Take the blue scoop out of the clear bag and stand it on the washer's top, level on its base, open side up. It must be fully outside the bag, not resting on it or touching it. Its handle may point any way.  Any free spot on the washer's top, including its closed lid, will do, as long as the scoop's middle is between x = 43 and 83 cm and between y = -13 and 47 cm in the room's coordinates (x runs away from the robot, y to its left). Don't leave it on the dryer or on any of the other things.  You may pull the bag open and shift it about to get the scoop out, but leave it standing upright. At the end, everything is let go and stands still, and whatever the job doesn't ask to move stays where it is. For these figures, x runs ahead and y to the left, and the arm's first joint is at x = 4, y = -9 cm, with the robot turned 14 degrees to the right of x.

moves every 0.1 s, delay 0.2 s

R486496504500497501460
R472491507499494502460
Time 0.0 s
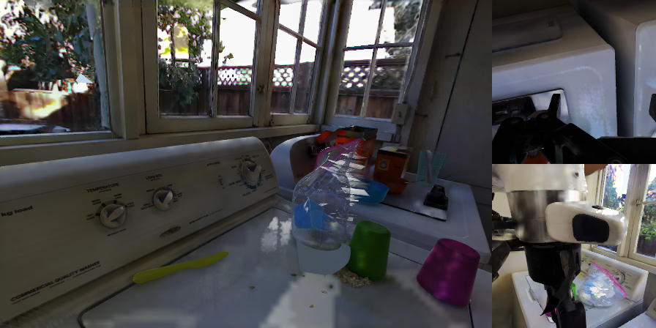C515 R667519375479598506424488436088e709424259

R459487511499491503460
R463487512499492502461
R462487514499491502471
R460486515498490502481
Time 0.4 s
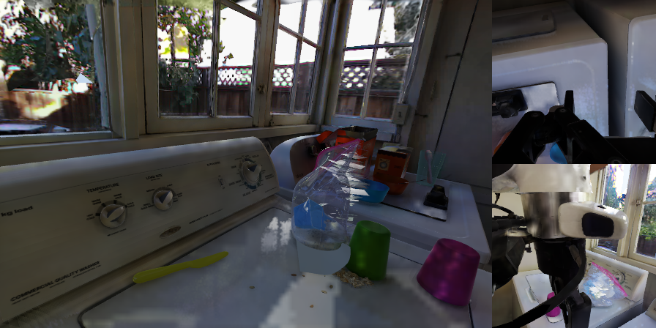C515 R660517376477597506427487433059e709423261

R456484515498488503491
R464486513498490502500
R463486513498490502500
R461486514498489502500
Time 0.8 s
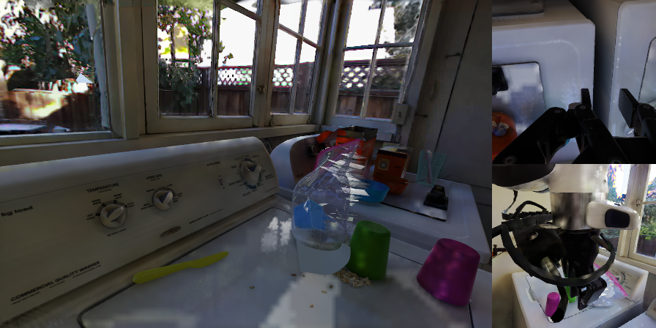C515 R648514379474597504434485427035e707421268

R455484514497488503500
R463486513498490502500
R461487514498490502500
R460488515498489502500
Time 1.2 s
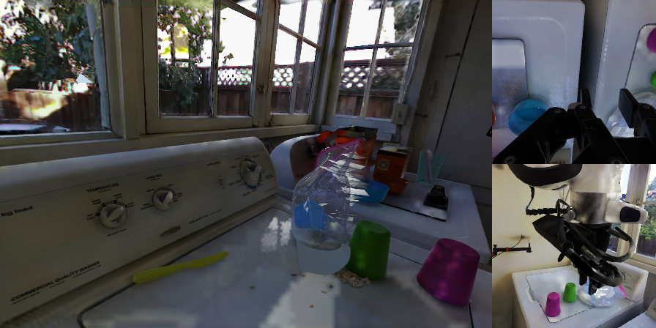C515 R637511381472596501441483421035e703420274

R454487515497488503500
R462489513498490502500
R461491514498490502500
R459491515498489503500
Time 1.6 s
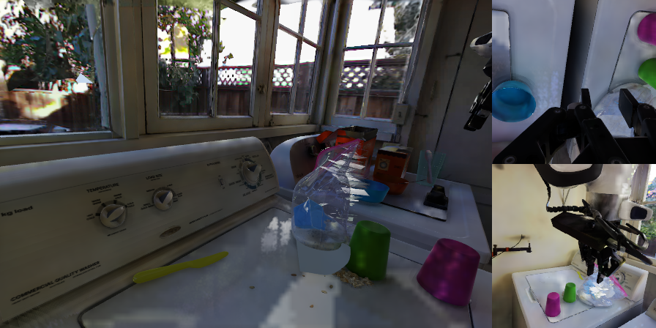C515 R626508384470595497449481416035e697419281

R454490516498488503500
R461491514498490503500
R459493515498490502500
R457494515498489503500
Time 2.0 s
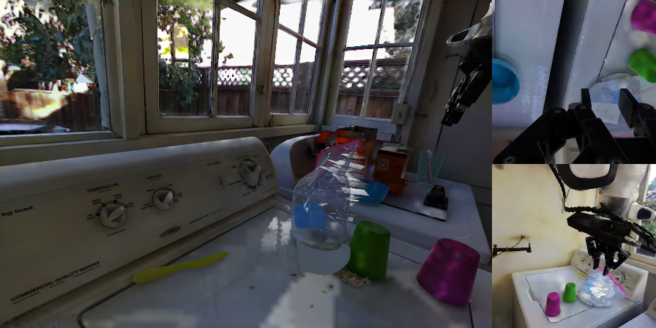C515 R613506388468594493458479412035e689419288

R453494517498488503500
R460495515498489502500
R459496516498489502500
R456497516498489503500
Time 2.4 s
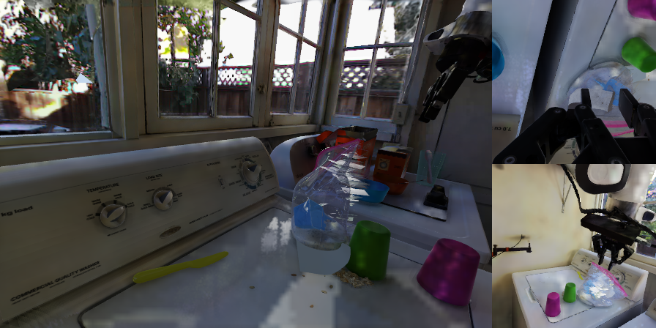C515 R602505390466593489467477409035e680421294

R451496516499488504500
R459497514499490503500
R457498515499489503500
R455498515499488503500
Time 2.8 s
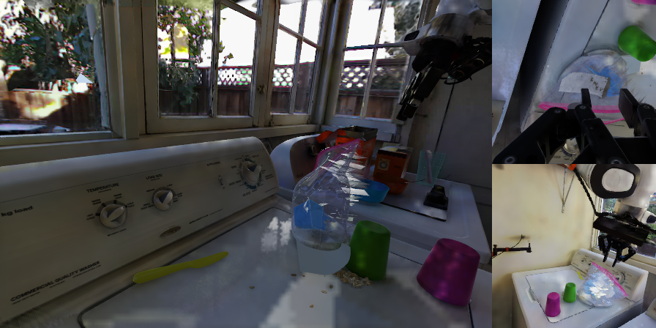C515 R592506393465593485475476406035e672423299

R452497516499488503500
R459498515499490503500
R463498515499490503500
R468498514498491503500
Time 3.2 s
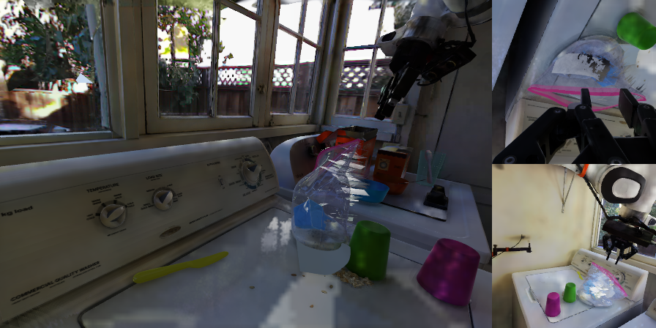C515 R579506396465592481485475404035e663428306

R472496513498492503500
R476496512499493502500
R479496511499494502500
R482495509499494502500
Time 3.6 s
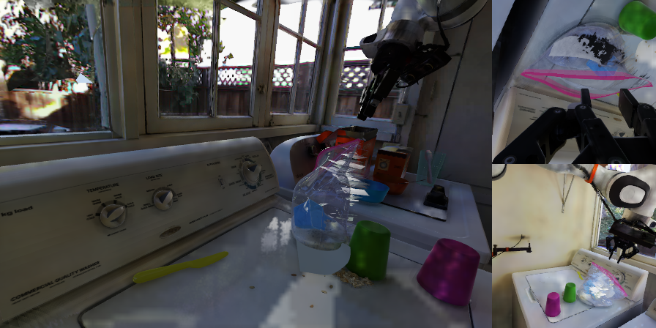C515 R572507398465591478491474404035e657432311

R484495508499495503500
R485495507499495503500
R486495507499496503500
R487495506499496503500
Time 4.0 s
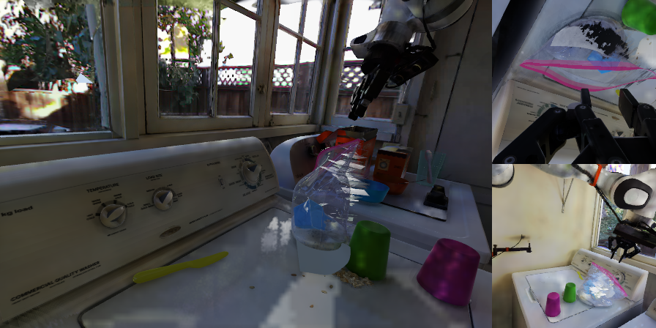C515 R567507400465591477495474404035e654436314

R489495505499496502500
R492495504499497502500
R494494503499497502500
R496494503499498502500
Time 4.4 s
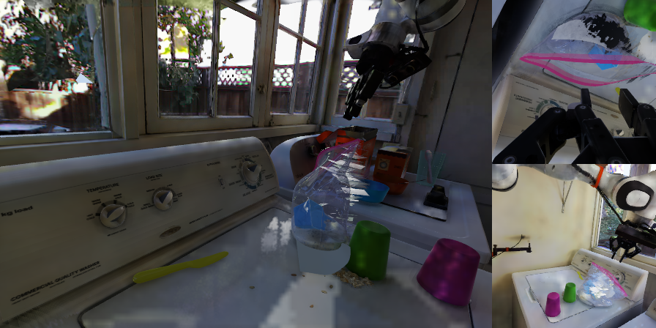C515 R564507401465591476497474404035e652438316

R496494502499498502500
R497494502499498502500
R497495502
R498497502
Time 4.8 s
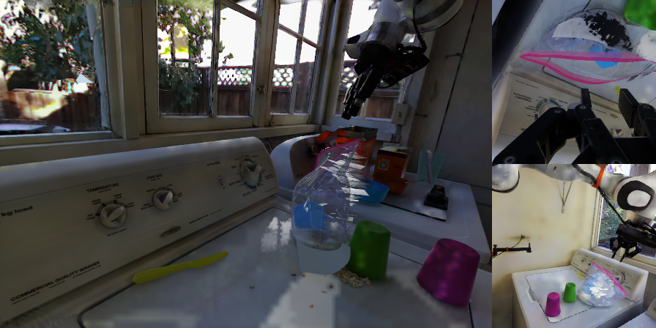C515 R564507401465591476498473404035e651439317

hold
hold
hold
hold
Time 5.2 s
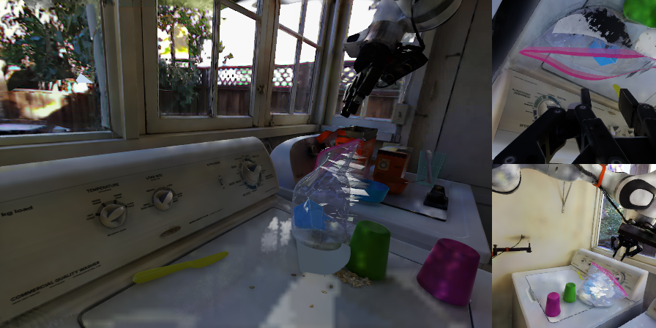C515 R563506402464590475499473404035e651439318

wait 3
R497514496
R492528493
R490536491
R487545490500501501500
R486548490
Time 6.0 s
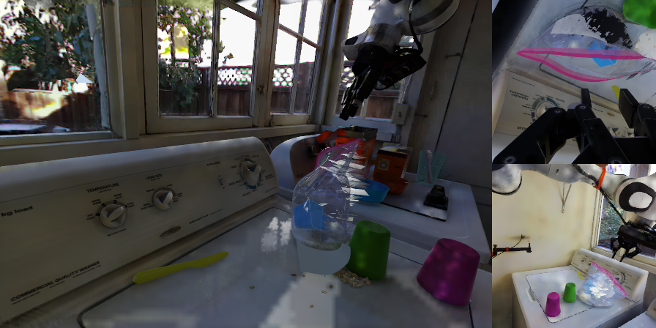C515 R562509401465590474500472404035e650440318

R488544490
R488542489
R489541488
R488541486
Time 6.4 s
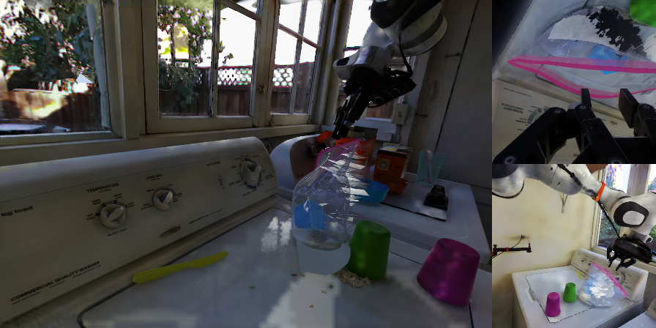C515 R558522398464589473500470404035e648442319

R489542485
R507534487507496501500
R526527489511491501500
R530516491511491501500
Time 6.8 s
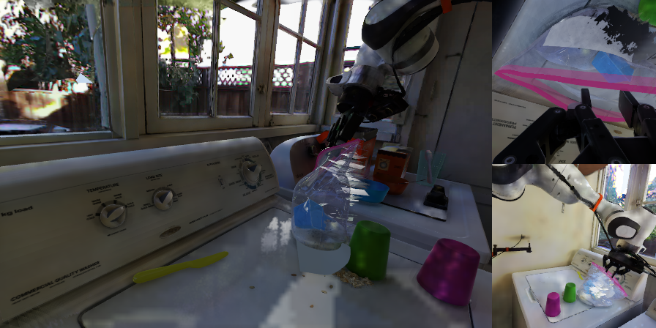C515 R554535395464589473501471404035e646443318

R542509489512489501500
R549506487515487500500
R545504487513489500500
R549506484514488499500
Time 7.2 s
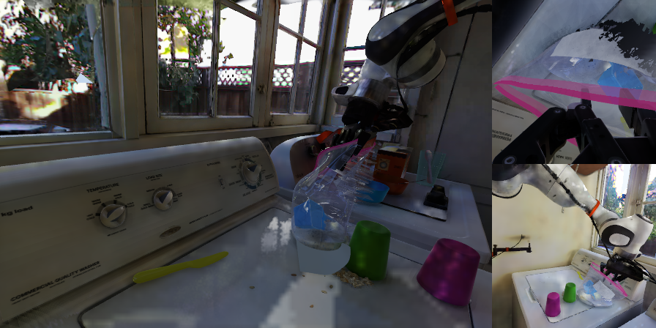C515 R560541395465591477510479403035e647441316

R552508483515486499500
R545508484513488499500
R519502485512489499500
R492496487512489499500
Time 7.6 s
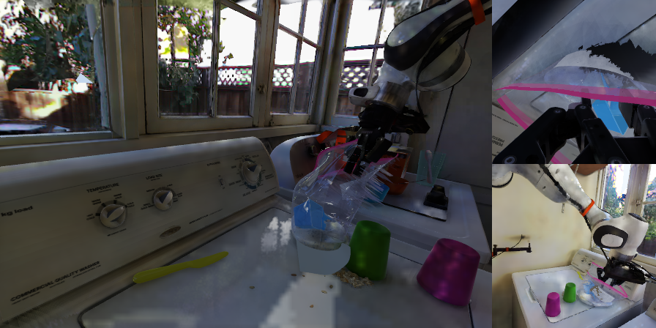C515 R571543394466593484522491403035e652436312

R479493489512490500500
R468492490512489500500
R463492494513489500500
R467492499512490499500
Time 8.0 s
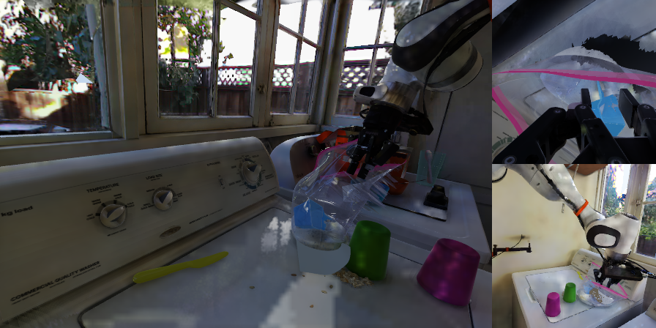C515 R569543391467594488532499405035e654433309

R463494502512490499500
R460496504513489499500
R463498505512491499500
R460499501513489499500
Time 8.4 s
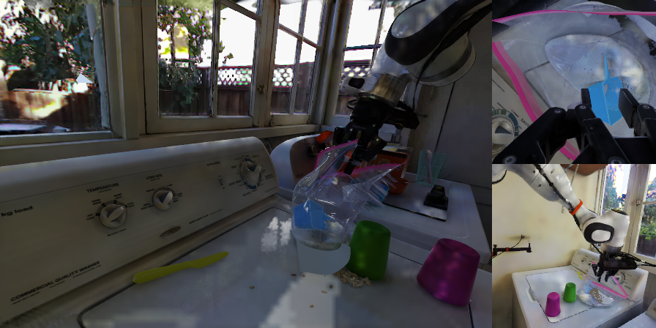C515 R557539389468594494542509410035e650435308

R458499497515487499500
R468500498512489500500
R482504489512490500500
R496508484511491500500
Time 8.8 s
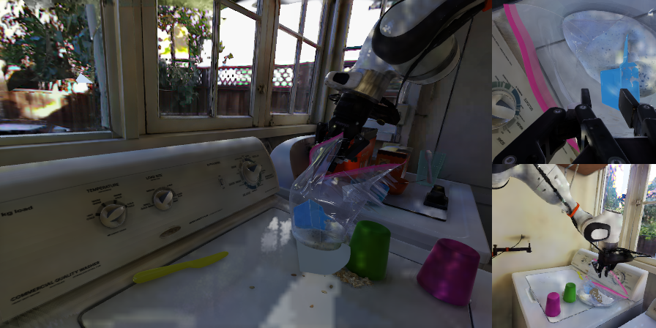C515 R547538388468595500551517415035e646437308

R506510481511492500500
R509507482508494499500
R512504479507494500500
R513500480507494500500
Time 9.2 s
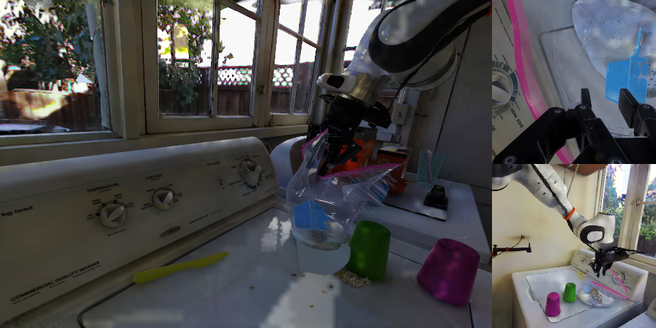C515 R543541385468595505557523421035e645437306

R513499480507495500500
R513498480506495500500
R512498481506495500500
R512498482505496500500
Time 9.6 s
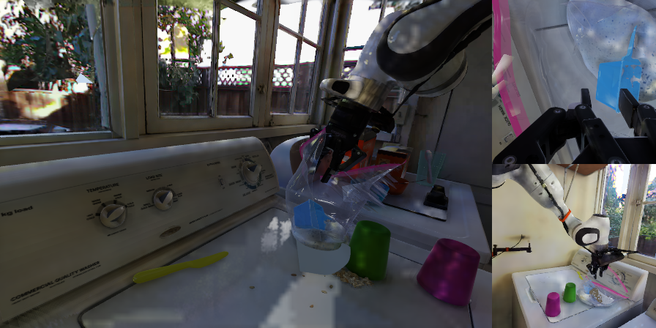C515 R544543381468594507560526424035e645436304

R512499483505496501500
R512499484505496501500
R511498486505497501500
R510497489504497500500
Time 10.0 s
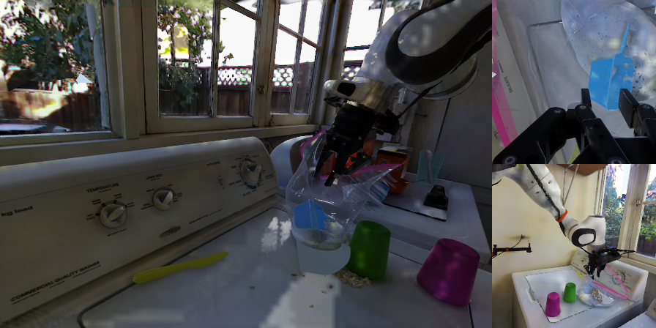C515 R545544378468594508562528427035e647435303

R509495490504498500500
R508495492504498500500
R507495492504498500500
R507496493503498500500
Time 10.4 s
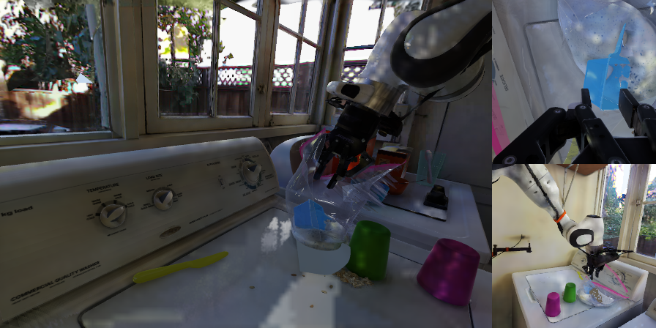C515 R545544377467594509563528428035e648434302

R507497493
R507498495
R505500497
R503501500
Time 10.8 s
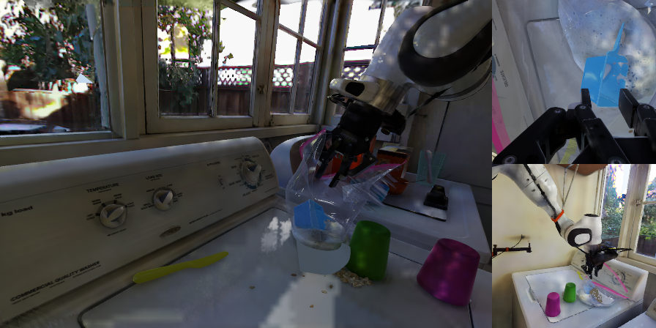C515 R546543375467594510564530430035e649433301

R501502501
R499501502
R498501502
R498501502
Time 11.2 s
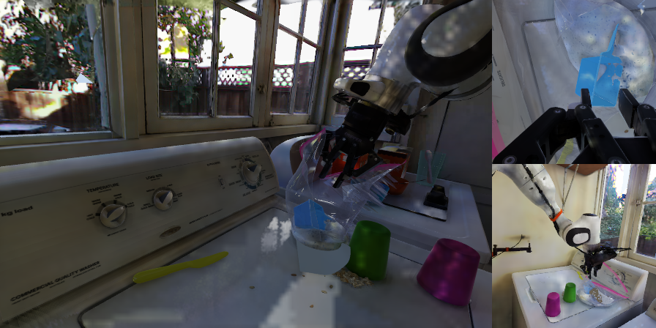C515 R548543374467594511565530430035e650432300

R498501501
R498501501
R498501501
R498501502
R498501502
R492513503501501501500
R486524505
R486524504
R484528504
R483526504
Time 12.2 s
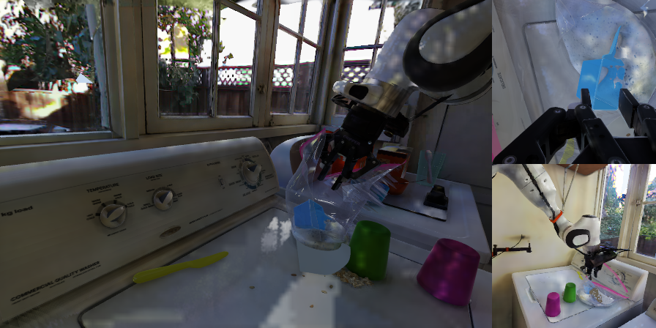C515 R547546375467594512564531430035e648433301

R482523504499501503500
R484517504499501503500
R486515504499501503500
R489513504
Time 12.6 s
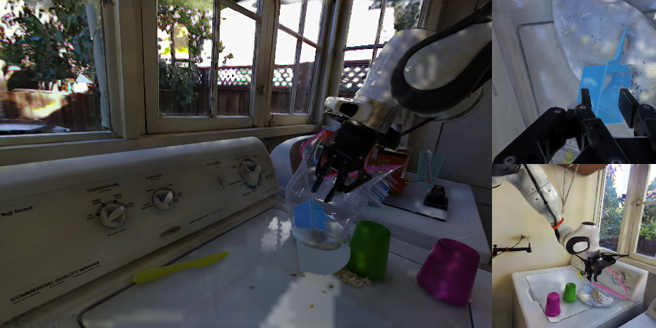C515 R544553376468594513564532430035e644436303

R490512504
R491511503
R491511503
R491511503
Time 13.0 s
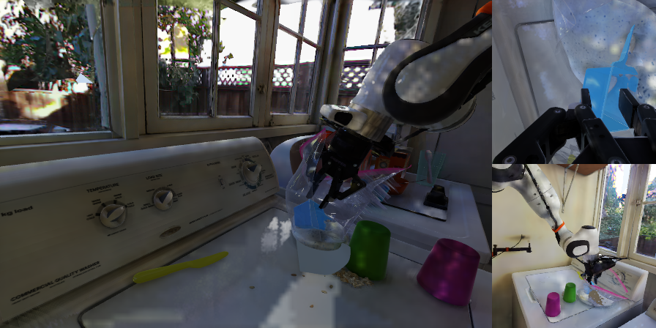C515 R542557376467594513564532430035e641439304

R491511503
R492508503
R493505503
R493503503
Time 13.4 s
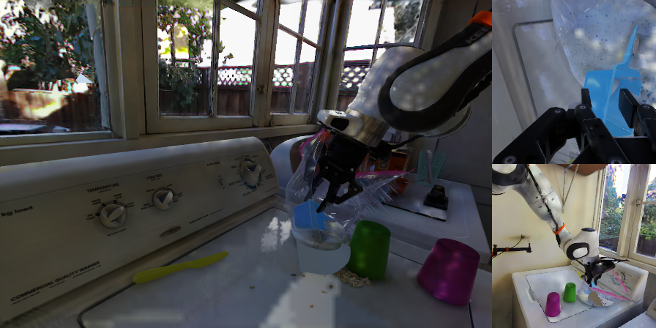C515 R542559376467594514564532430035e640440305

R494501502
R495501502
R497501501
hold
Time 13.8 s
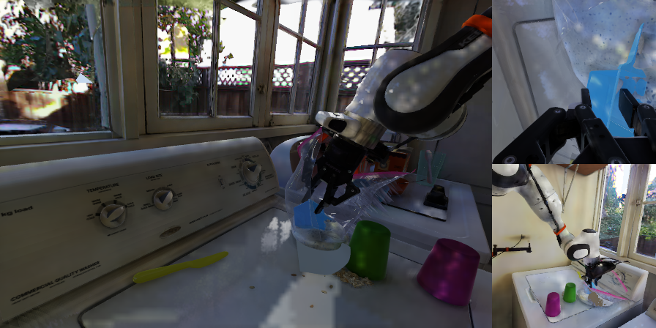C515 R540560377466593513563533430035e639441306

hold
hold
R500500499500500500464
R501500500500500500464
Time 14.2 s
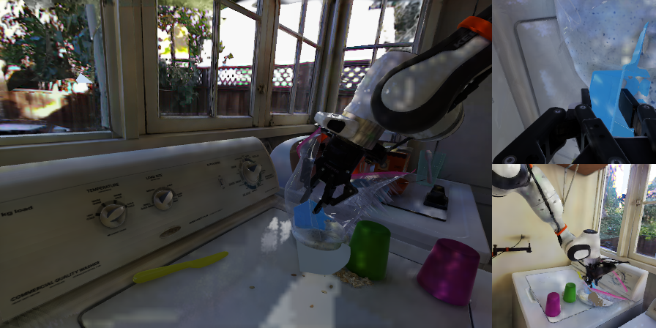C515 R540560377465593512563533430035e639442306

R501500500500500500468
R501500500500500500478
R501500500500500499488
R502501498
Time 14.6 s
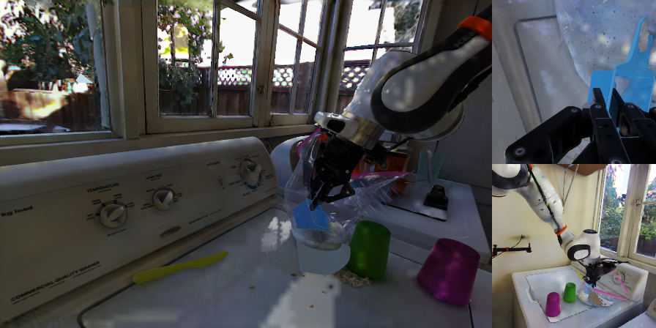C515 R539560377465593512563533430007e639442306

R502501499
R502501499
R502501499
R502501499
R502501499
R502501499
R502501499
R502501499
R501501499
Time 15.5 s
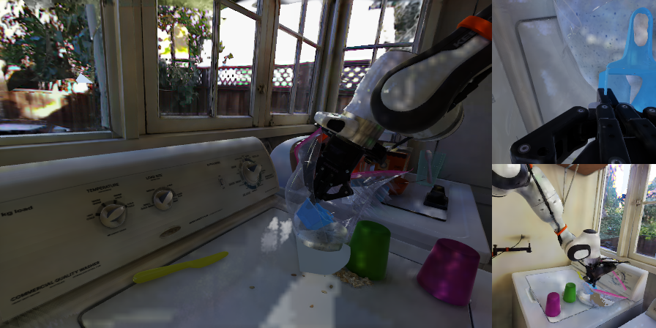C515 R539560377465593512563533430002e639442306

hold
hold
hold
R507486501
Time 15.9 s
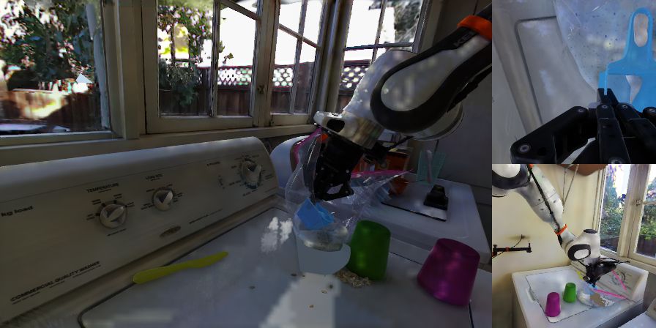C515 R540560377466593512564532430002e639442306

R512472502
R517457503
R520444503
R522431498
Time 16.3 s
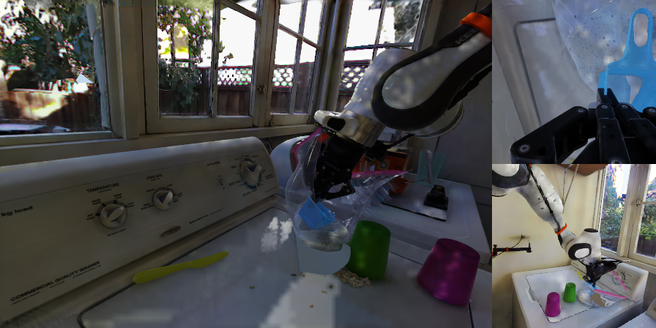C515 R541559378467594512564531430002e640440306

R523424493
R524421488
R524420486
R524421485
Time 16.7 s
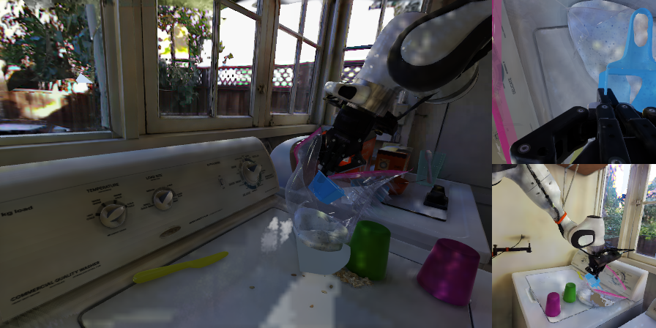C515 R545542380468594512564531430002e648434303

R523422485
R517444487
R512466490
R506486492
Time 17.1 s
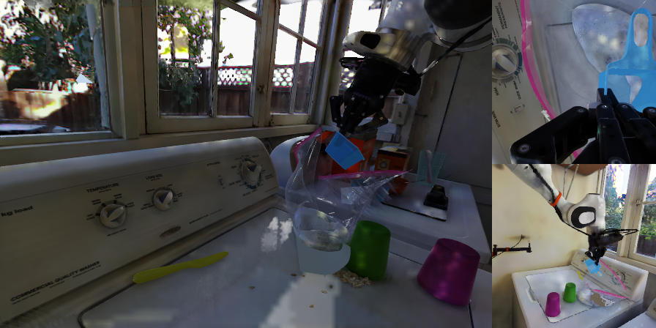C515 R551520378468594512564531430002e659427297

R503497494
R501499496
R500496497
R499494498
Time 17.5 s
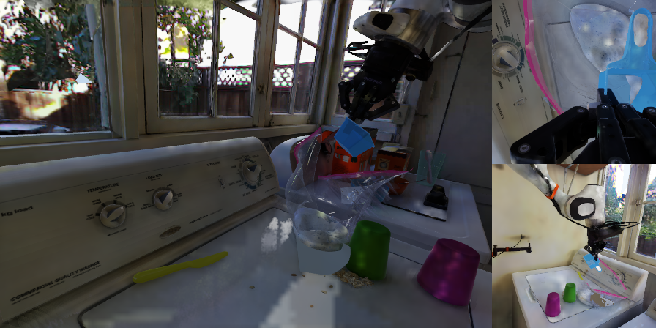C515 R553515376468594511564530430002e663425295

R499494499
R499495499
R500497500
hold
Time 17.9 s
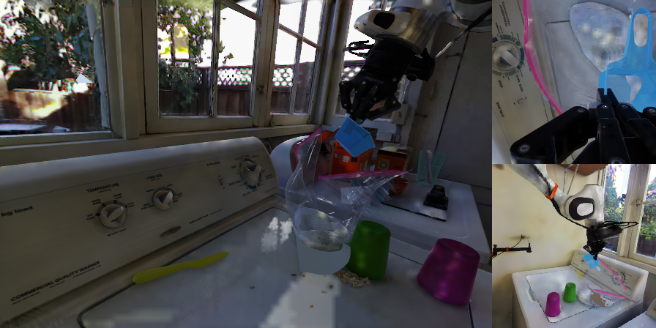C515 R553514376467594512564531429002e663424295

hold
hold
hold
hold
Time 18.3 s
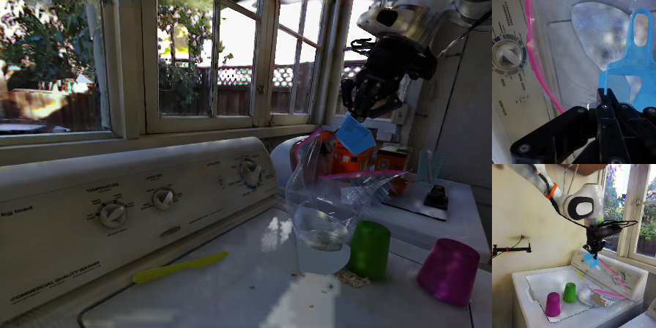C515 R553514375466593512563532430002e664424294

hold
R496501486499499497497
R494502471499499494497
R492503457499498491497
R495502463499498492497
R497501461499498491497
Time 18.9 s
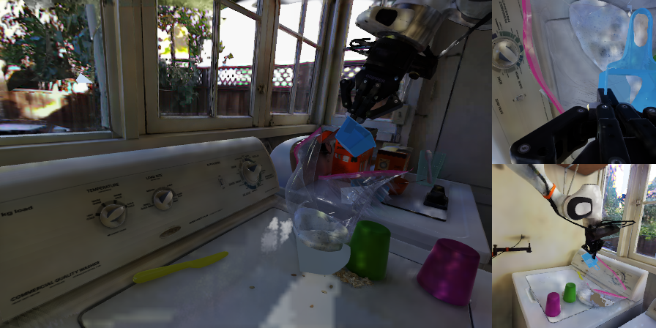C515 R552514372468594512564531430002e664424294

R500500462499499490497
R500501457499499488497
R500499467499499491497
R498499466499499490497
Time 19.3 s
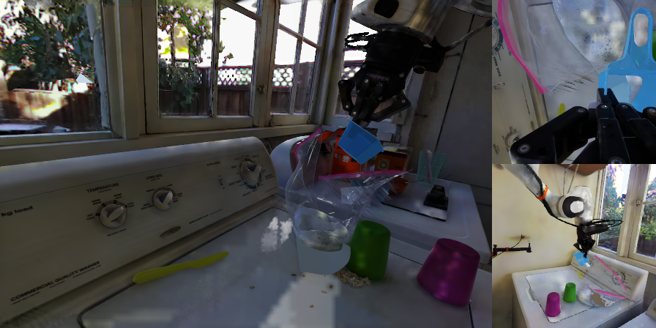C515 R549515360475596512568526432002e663424292

R498499465499499489497
R497499460499499488497
R496498470499500491497
R494503469499500490497
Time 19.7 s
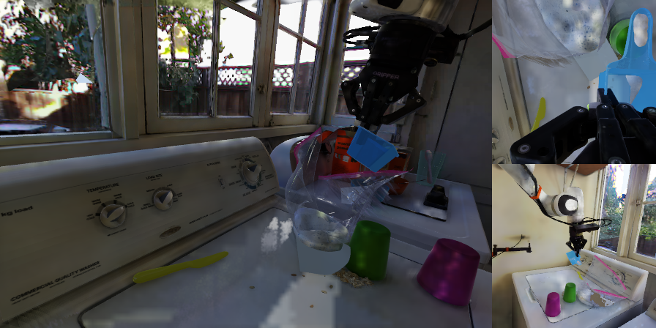C515 R548516348484598511571519433002e663423289

R494509469500499488497
R493514465500499485497
R491512474500499488497
R490519477500499488497
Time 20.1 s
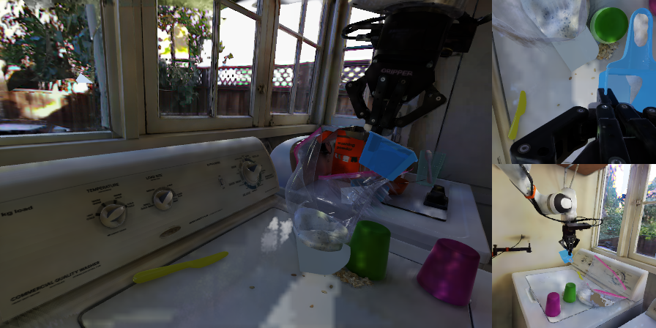C515 R548517336492599510574513434002e662424288

R491526481500499488497
R492533479500500486497
R492526485500500489497
R491531488500500490497
